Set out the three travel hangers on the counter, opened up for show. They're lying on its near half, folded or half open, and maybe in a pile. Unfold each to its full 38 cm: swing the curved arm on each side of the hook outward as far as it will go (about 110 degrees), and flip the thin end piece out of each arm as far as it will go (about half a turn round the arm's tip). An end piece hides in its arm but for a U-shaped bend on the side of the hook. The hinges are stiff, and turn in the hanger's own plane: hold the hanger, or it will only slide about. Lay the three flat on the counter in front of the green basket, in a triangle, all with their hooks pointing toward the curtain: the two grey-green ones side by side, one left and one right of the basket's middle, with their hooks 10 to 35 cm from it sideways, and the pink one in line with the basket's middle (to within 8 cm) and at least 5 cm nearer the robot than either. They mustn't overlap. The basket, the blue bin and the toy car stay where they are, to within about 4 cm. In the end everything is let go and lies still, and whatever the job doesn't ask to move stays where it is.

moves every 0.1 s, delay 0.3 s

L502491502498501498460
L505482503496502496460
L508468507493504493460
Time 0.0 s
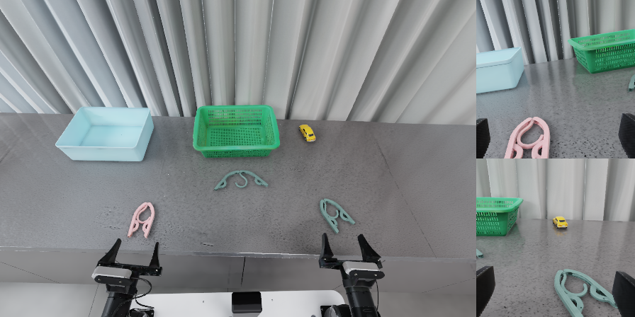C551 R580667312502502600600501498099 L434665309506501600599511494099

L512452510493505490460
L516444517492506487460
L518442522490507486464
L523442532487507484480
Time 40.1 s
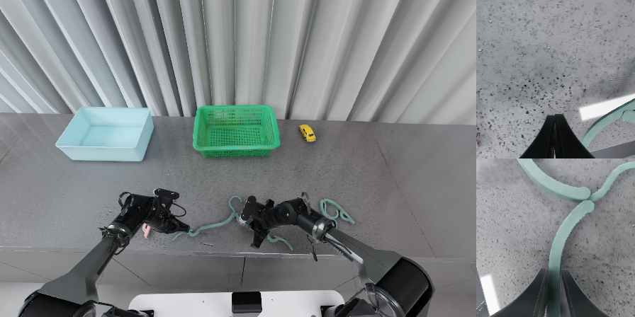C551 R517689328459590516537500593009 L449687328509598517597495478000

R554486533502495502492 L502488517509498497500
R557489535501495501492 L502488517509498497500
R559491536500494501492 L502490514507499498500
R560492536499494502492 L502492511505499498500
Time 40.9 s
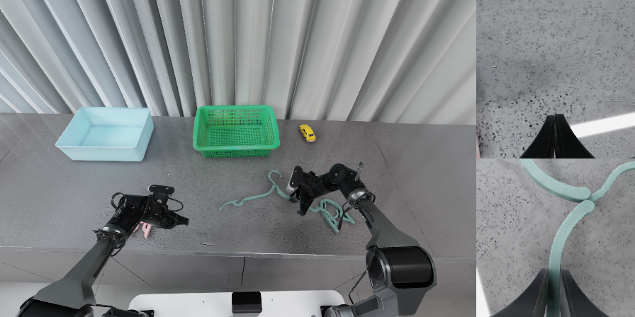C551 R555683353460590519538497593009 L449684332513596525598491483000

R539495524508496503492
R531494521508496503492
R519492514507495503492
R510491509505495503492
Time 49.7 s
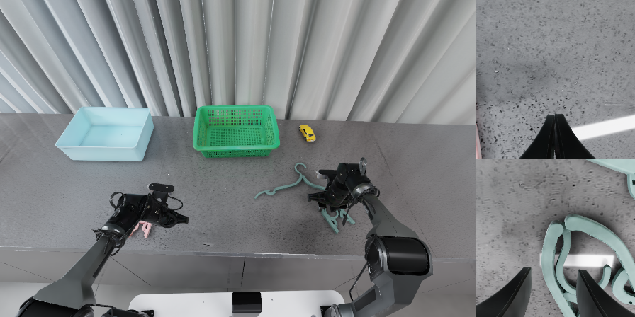C551 R583693345500600500600500494037 L449683333513596526598491483000

R500511499
R500510498
R500506499
R500503499
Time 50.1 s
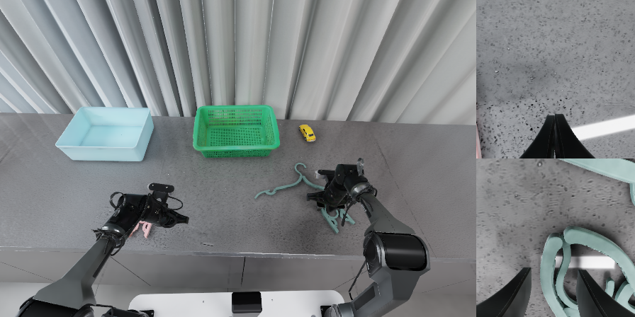C551 R583695347500600501600500493037 L449683333513596526598491483000

R500503499
R500504498
R500503498
R500503499
R500503499
R500503498
R500503498499500500463
R500503499499500500463
R502502498499501500476
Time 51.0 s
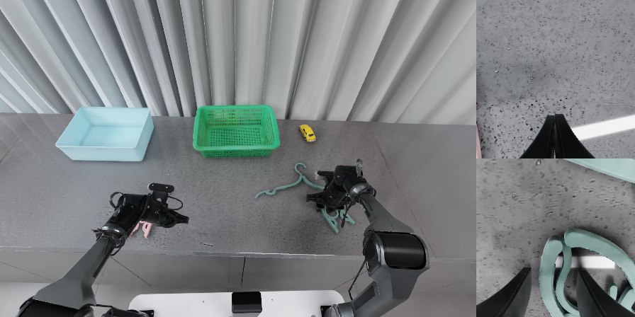C551 R583697347500600501600500493037 L449683333513596526598491483000

R502500498499501500479
R502496497499501500479
R502491497499501500479
R502487497
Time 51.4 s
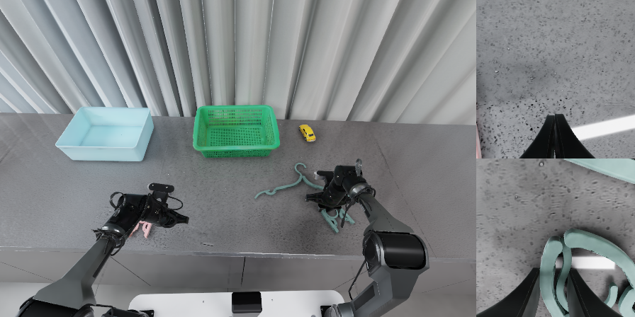C551 R583697347500600501600500493022 L449683333513596526598491483000

R502484498
R502487497
R502490497
R502491497
R502492497
R502492497
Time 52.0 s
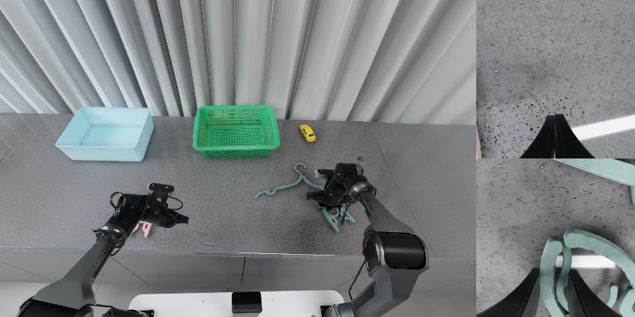C551 R583695347500600501600500493022 L449683333513596526598491483000

R502492497
R502493498
R501495499
R501498500
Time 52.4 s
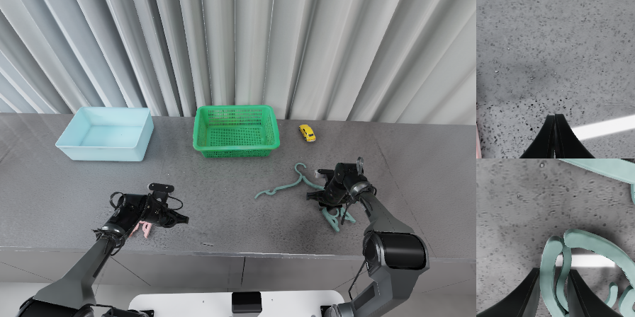C551 R583694347500600500600500493022 L449683333513596526598491483000

hold
hold
hold
hold
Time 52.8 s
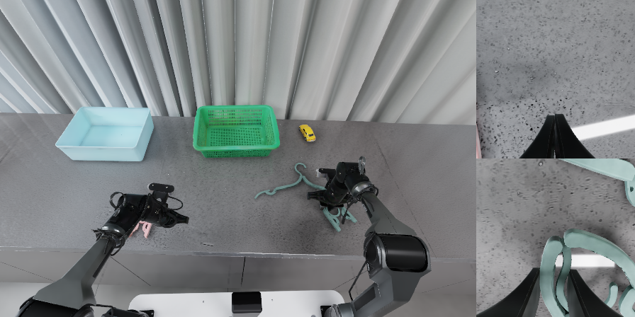C551 R583693347500600501600500492022 L449683333513596526598491483000

R494498498500494500490
R489497497501488500490
R479497494500478500490
R472500491499471499490
R464503487498464499490
R460504485498460499490
R456504484498455499490
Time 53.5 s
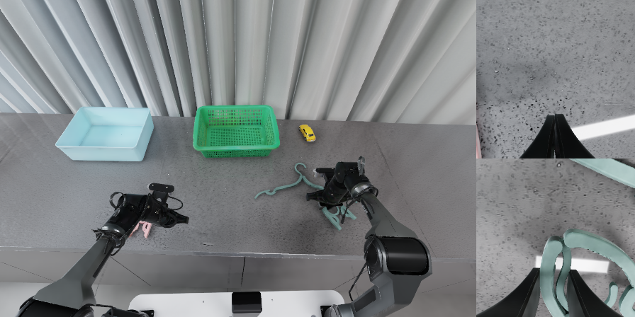C551 R581691346500600502600500505022 L449683333513596526598491483000

R453504484499451499490
R450505483499448498490
R448504482499445498490
R446504482499443499490
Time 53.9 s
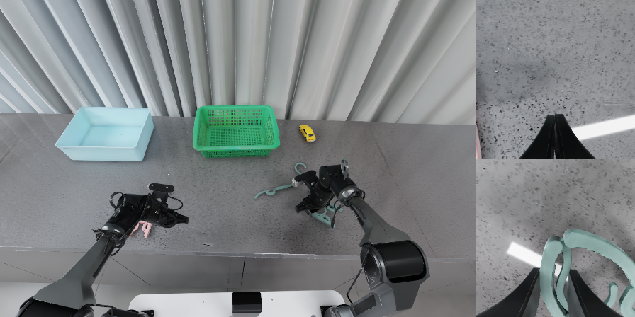C551 R568691342501600502588499548022 L449683333513596526598491483000

R445503482499442499490
R444503481500441499490
R443502482500441499490
R444503482501442498490
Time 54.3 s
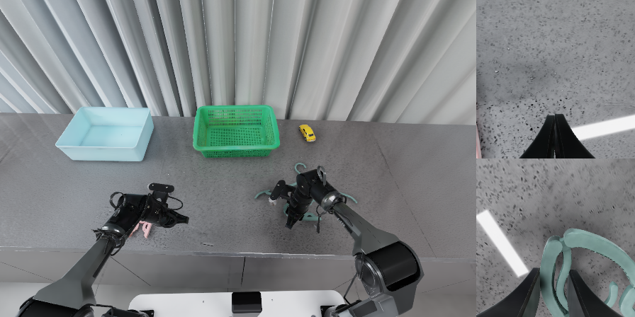C551 R551691337501600502544498590022 L449683333513596526598491483000

R445504483501443498490
R447506483501445498490 L500499500
R449506484501447498490 L500498500
R453506485501450498490 L510496501498496497500
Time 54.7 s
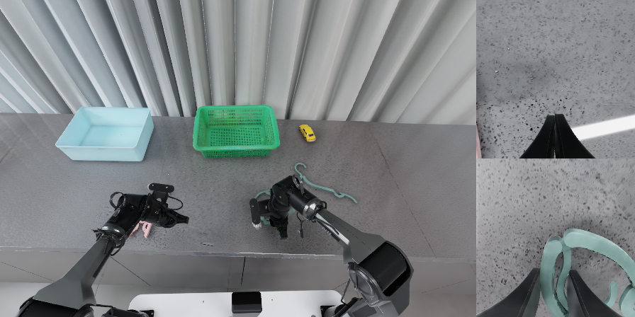C551 R534689332500600505481495598022 L449683333513596526598491483000

R456506485501453499490 L519494503495492495500
R461508487501459498490 L540496506489482489500
R465509488500464498490 L557499508483476485500
R471512490499471498490 L571504510478469483500
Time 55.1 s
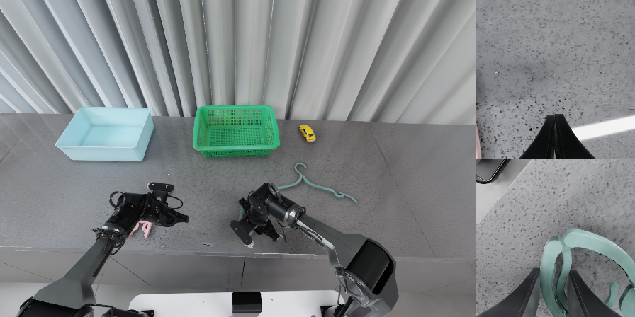C551 R518690327498600507430494571022 L450682333514596526598490485000

R476514491498476497490 L578507510474466482500
R486516493498485497490 L578510509473466484500
R492516494497492497490 L574511506473467486500
R497514496497496498490 L558512503478474489500
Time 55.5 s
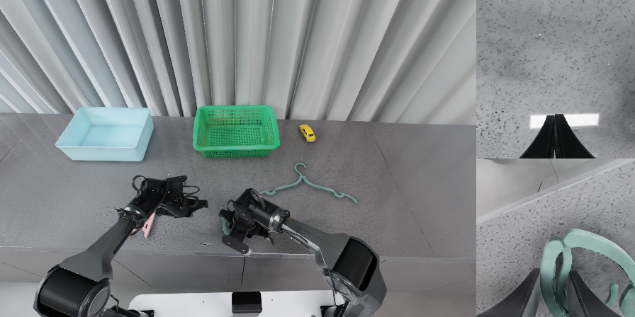C551 R507692325497600507409495540022 L468682338522596514596476514000

R497512497497498498490 L544512499483481492500
R497509497498498499490 L525505496490489495500
R497506497 L513498495495495497500
R498505497 L506492494498498498500
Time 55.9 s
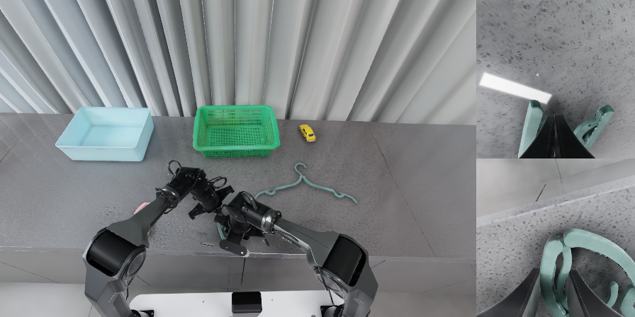C551 R505696324500600505405498532022 L490688343533595499581473552000

R498505497 L504491494
R498505497 L503491493
R498504497 L503491493
R498504497 L503492494
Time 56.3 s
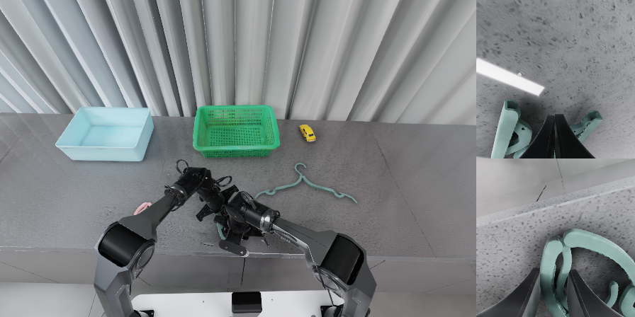C551 R505696324500600505405499532022 L493691344534594496577474558000

R498504497 L502493495
R499504497 L501495496
R499503498 L500498497
R500503498
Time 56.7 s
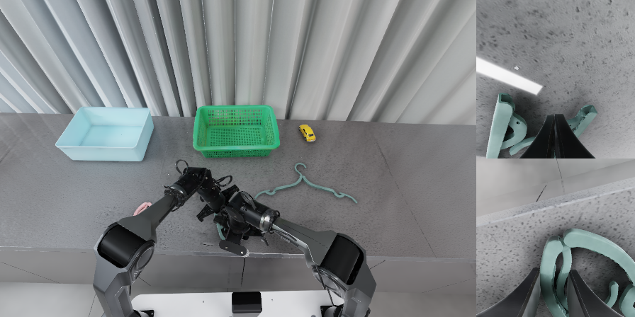C551 R505696324500600505405499531022 L494690343535593496576474559000

R500503499
R500503499
R500503499
R500503499 L497505500500501500500
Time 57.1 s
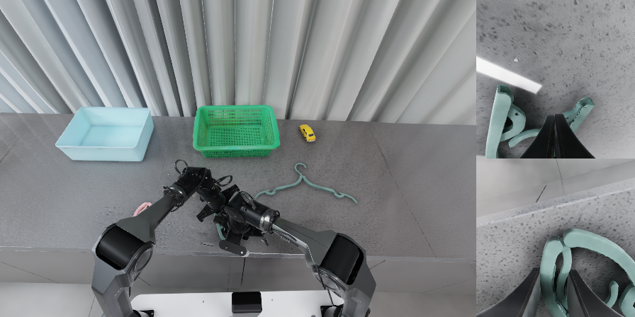C551 R505696324500600504405499531022 L494689342536593496576473559000

R500503499 L495509500500502499500
R500499499 L496513501
R500496499501500501490 L497516503
R502496500501505501490 L498516505
R503497502500510501490 L498517505
R506497503500514501490 L488515503498493499500
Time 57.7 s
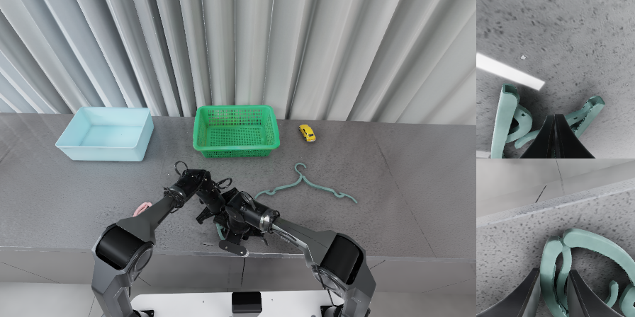C551 R505696324500600504405499531022 L494691340536593493578474557000

R507497505500517501490 L479512501495486498500
R513496508500520501490 L471509496492478496500
R519496510500522501490 L469503494490473495500
R523496511500523500490 L472503488489471494500
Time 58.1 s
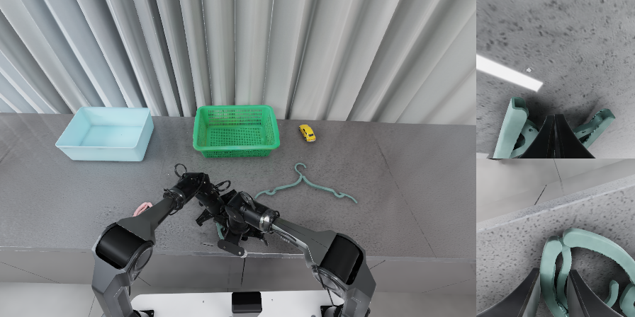C551 R504696323500600504407498537021 L492695340537593494576474560000

R525496512501524500490 L477503484488470494500
R525496512501523499490 L485504479487471493500
R525496511501522499490 L490504477487471493500
R523495511501519499490 L497504476487473493500
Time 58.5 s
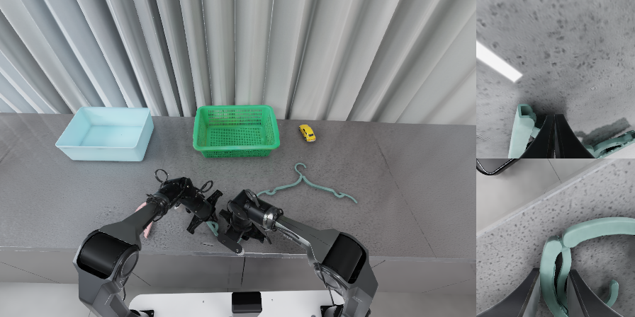C551 R508697325500600502417499556021 L483695337543590497554477581000

R521495510501516499490 L502505476486474493500
R517495508501511499490 L505505479487477494500
R513495506501507499490 L508506481487481495500
R511495505502504499490 L507505488491488497500
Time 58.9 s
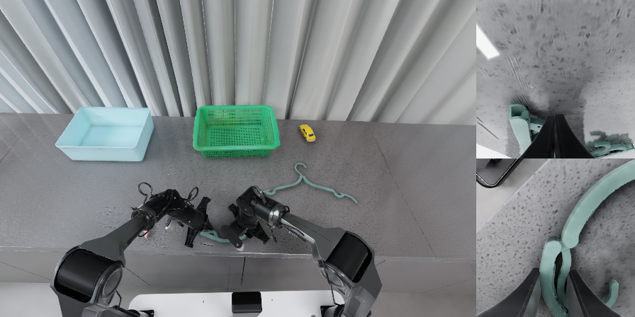C551 R513697327500600501431500573021 L480694329550586500525485596000

R509495504502503499490 L504504493494494498500
R509496504502503499490 L501497503495498499500
R509497504501503499490 L500490511496499500500
R507499504 L507489507496499500500
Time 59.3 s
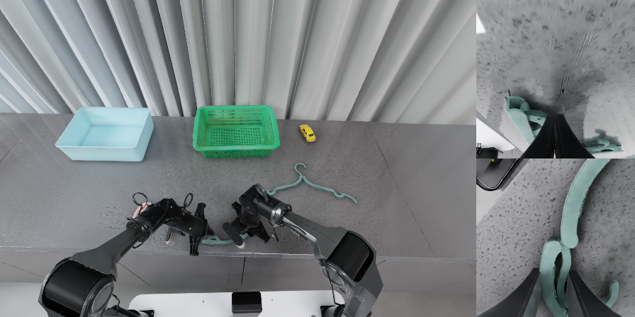C551 R514697327501600501435500576021 L482694324554584503506492600000

R504500503 L514494500496500501500
R503500502 L518501494496500501500
R502500502 L522502491496500501500
R502500502 L515504495497500501500
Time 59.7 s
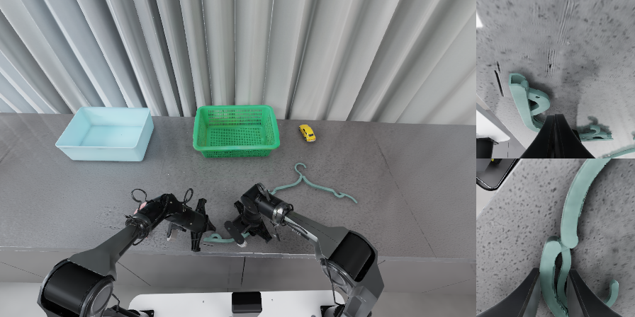C551 R516697328501600501437500578021 L484689326556583504504493600000

R502500501 L508505500
R502500501 L502505504
R502500501 L501505505
R502500501 L500506505
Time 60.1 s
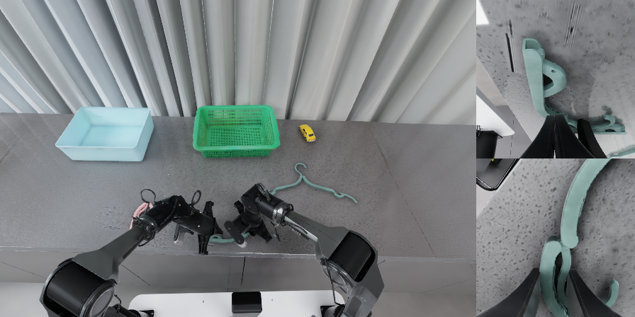C551 R516697328501600501437500578021 L489688323556583501505496600000

R502500501 L500505505
L500505504
L500504503
L500503501
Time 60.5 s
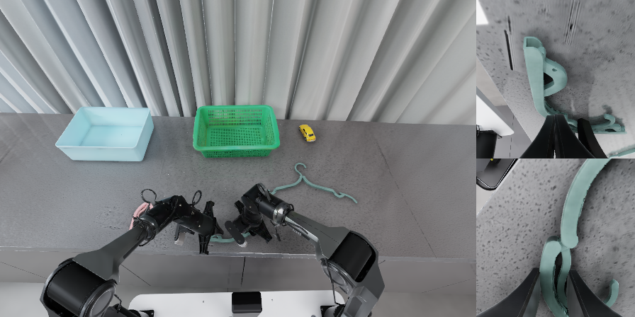C551 R516697328501600501437500578021 L490688323556583501505496600000

hold
hold
hold
hold
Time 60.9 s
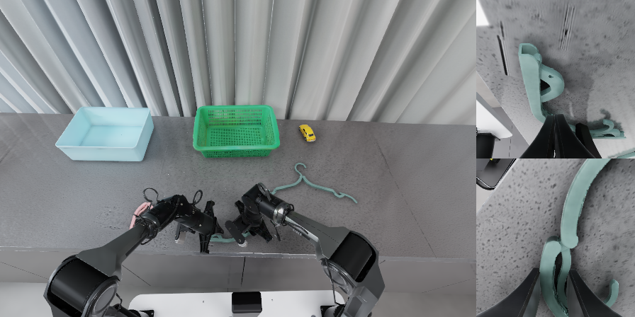C551 R516697328501600502437500578021 L490689324555584501504496600000

R500499500 L500502498
L499504497
L499508496
L498511494
L499514494
L500515496
L496520491497501503500
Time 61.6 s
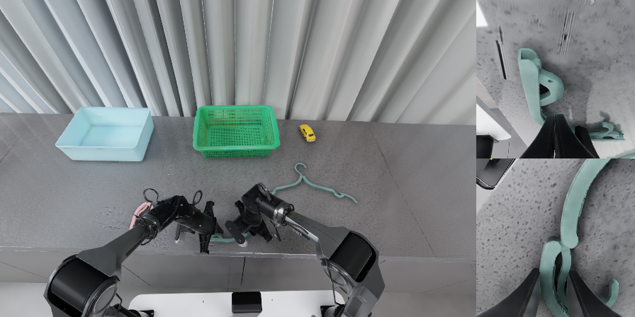C551 R516697328501600502437500578021 L489690324555584501504496600000

L491524485494502506500
L491521485494502505500
L492519486494502505500
L491517491495501505500
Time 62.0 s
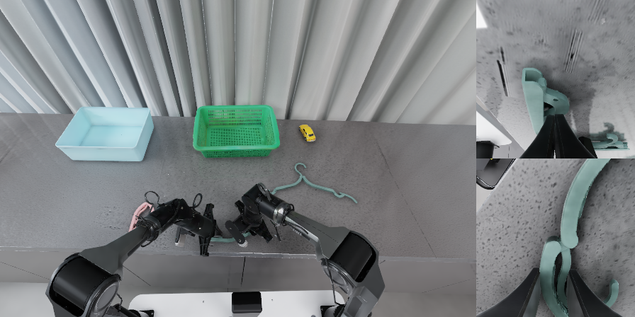C551 R516697328502600502437500578021 L489693323554584502504495600000

L489516496496501505500
L487516501496501505500
L486516505495501504500
L483516508495502504500
L481517508496502504500
L478517506496503504500
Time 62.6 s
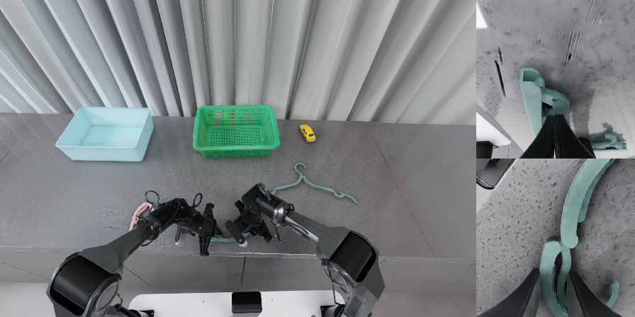C551 R516697328502600502437500578021 L489693324554584502504496600000

L477518504496503504500
L476518501496503504500
L476517498496503504500
L486506500498502502500
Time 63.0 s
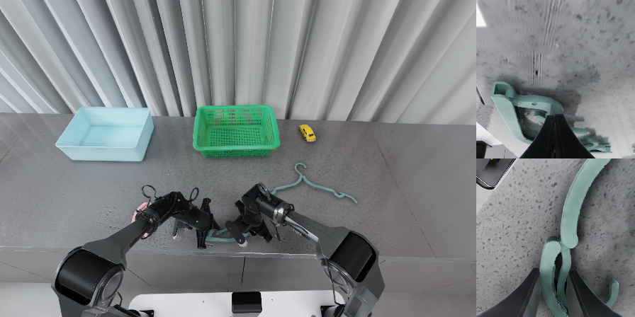C551 R516697328502600502437500578021 L486693329555584501502497600000

L496495502500502499500
L501488497
L502482492
L515483490
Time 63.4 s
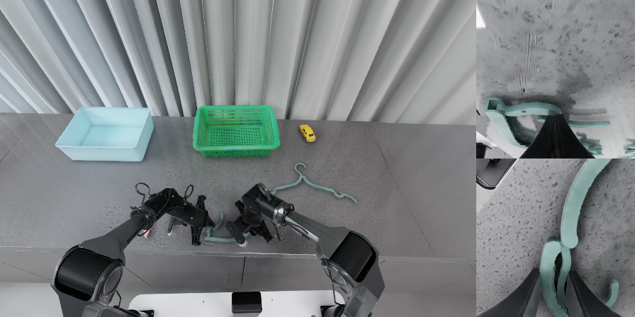C551 R517697328502600501437500578021 L482693331555584502503496600000

L527485491
L535491492
L537496495
L524506499
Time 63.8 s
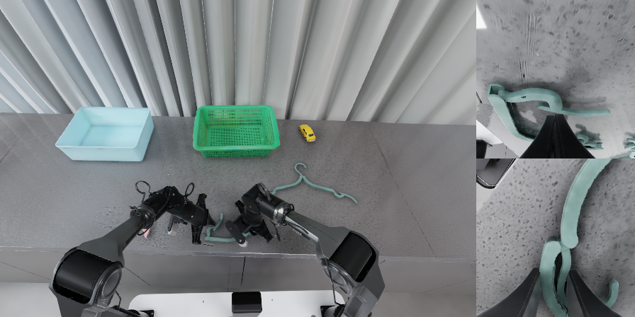C551 R517697328502600502437500578021 L484690331554584501504496600000

L512513501
L503516502
L501517500
L491511506508508502500
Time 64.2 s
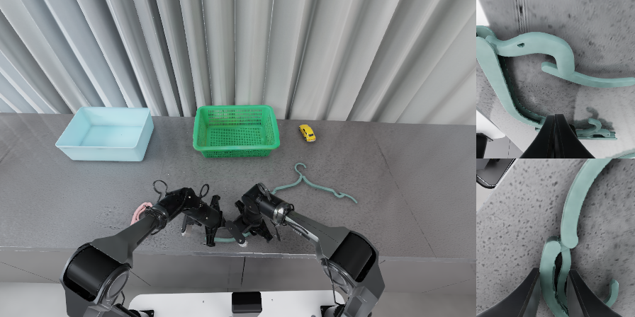C551 R517697328502600502437500578021 L494690329554584500505497600000

L481504514516516505500
L476500519524525510500
L474499521528530513500
L468500519529535517500
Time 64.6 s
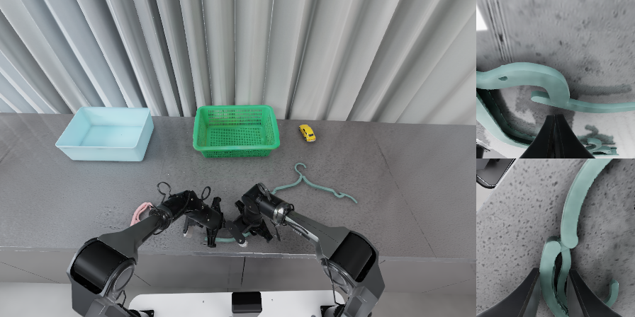C551 R517697328502600502437500578021 L493695331553585501508493599000

L462500518530538519500
L455502511529542522500
L450503503527544524500
L452504495522546525500
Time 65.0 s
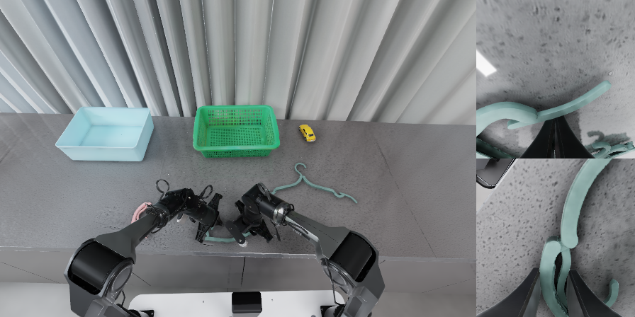C551 R517697328502600502437500578021 L487695335544589507543472586000

L456503491519547525500
L461504484514548525500
L464504476511548524500
L469505470507546522500
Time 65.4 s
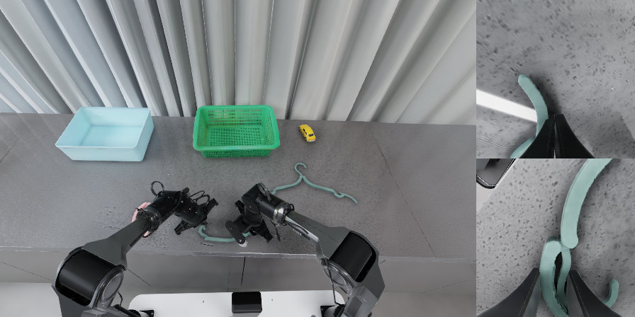C551 R517697328502600502437500578021 L474696336529595514582468547000

L473506467504545521500
L481506468501541518500
L485507470499538516500
L489506479499525512500
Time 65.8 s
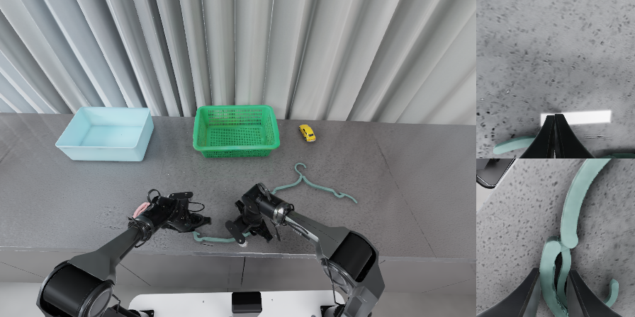C551 R517697328502600502437500578021 L465696330516598514599484498000

L491505487499514508500
L491505491498507506500
L491505492498505505500
L492505492498504504500
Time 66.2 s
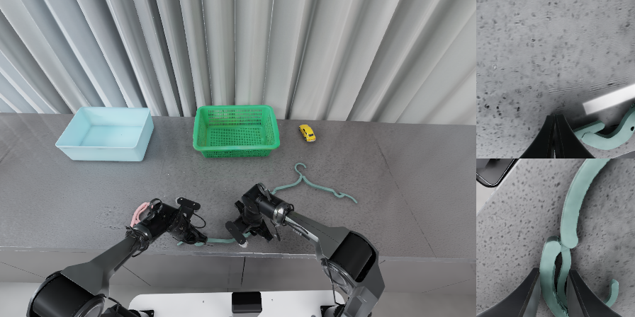C551 R517697328502600501436500576021 L463696323509599513593496464000

L492505492498504504500
L493505493498503504500
L494505494498502503500
L496504495498501502500
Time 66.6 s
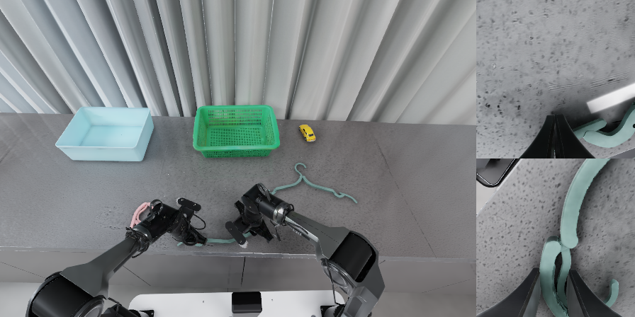C551 R516697328502600501435500576021 L463696323508599513592498462000

L497504495497500502500
L497504495
L497504495
L496496500
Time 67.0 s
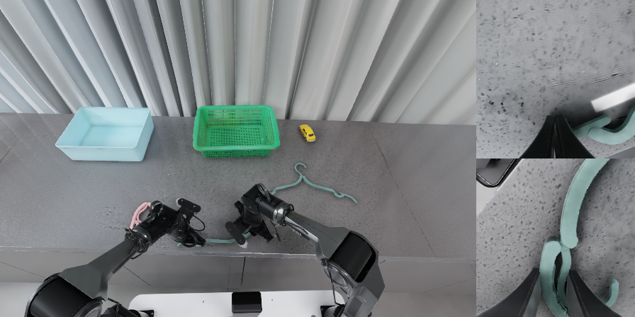C551 R516697328502600501436500576021 L462696323507599513591499460000

L495487505
R500499501500501500516 L495480510
R500499501500500500516 L496476517
R500488500503498502513 L499482517
R498478497505493504500 L502489517504499497500
R498470496507493506500 L504493515505499497500
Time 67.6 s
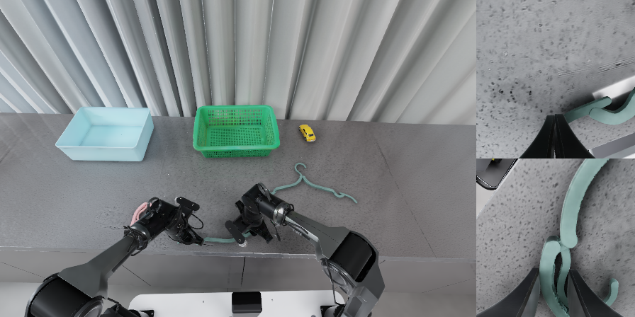C551 R517696328502600501440500580028 L460693322503600508591500459000

R498467495508493506500 L504494514505499497500
R499479495505493504500 L504494514505498497500
R500490495502493501500 L504494514505498497500
R501497497500499500500 L509494512504504496540
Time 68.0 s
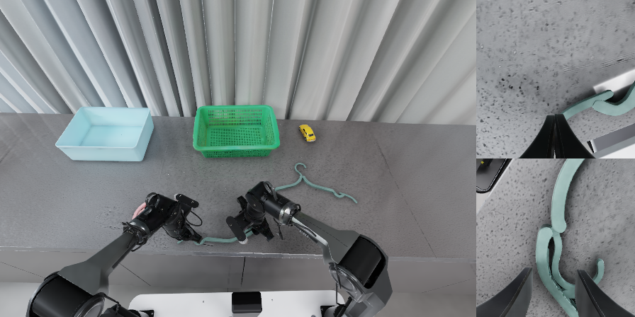C551 R516690329497600507442493581035 L459691322502600506591500458000

R501499500499506501500 L514494508503509495540
R502498507498519503500 L524495501502522493533
R502498513497530505500 L533496497502531491513
R502499519496541508500 L543495495504541488500
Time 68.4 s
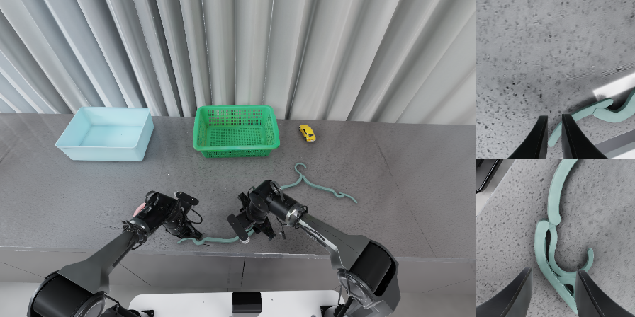C551 R517686330494599510443488581035 L460690324504600508590500456020

R501502522495548510500 L550495494506547486500
R501502523495551514500 L554495493509550484500
R499501525497552517500 L555494492511551483500
R497500525499548518500 L552494493512546483500
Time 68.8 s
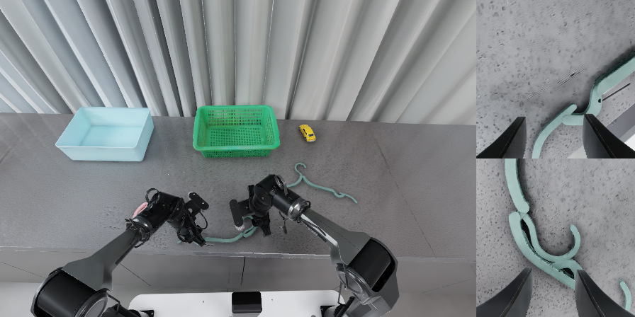C551 R519685335492599511479488597035 L469690323516599505569492428043

R496501522499543518500 L549494494513542483500
R496501516499531515500 L539495495511531485500
R495500512499522512500 L531495497509522488500
R494502507501510508465 L521500498505511491500
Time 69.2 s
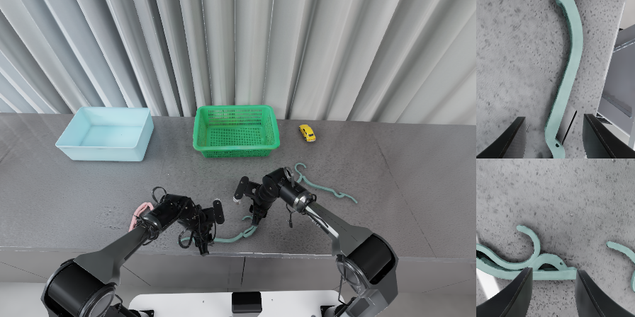C551 R521685343484598514542493591035 L484690320533594499519493402043

R493505503502503505465 L514505499502504494500
R492508501502498503479 L510510499500500495500
R492509501503496502500 L507514497499499496500
R492506501503496502500 L507511497499499497500
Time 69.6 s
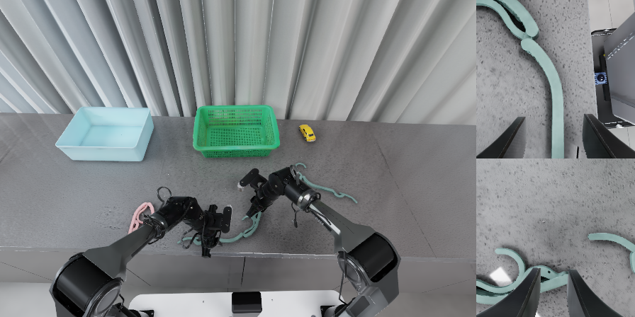C551 R522687346479596517566501575012 L491691320542591498493501400043

R493504501503496501500 L506507497499499497500
R492501501502496501500 L506501497499498497493
R492500501502496501500 L506499497499498497493
R492500501502495501500 L505499497499498497484
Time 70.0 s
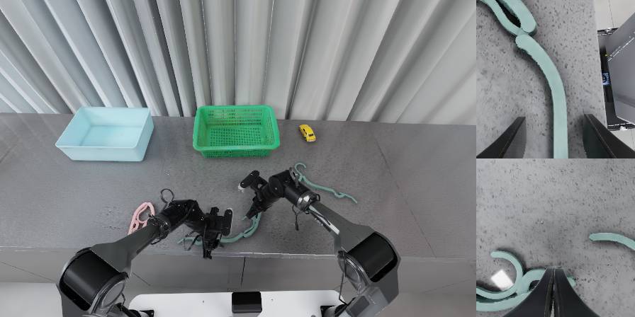C551 R522689346479596518567501574000 L491696320542591498492501400043

R492499501503495501500 L505499497499498497488
R493498501503496501500 L504499497499499497486
R494499500502497501500 L504499497499499498491
R497499499 L504499497499499498489
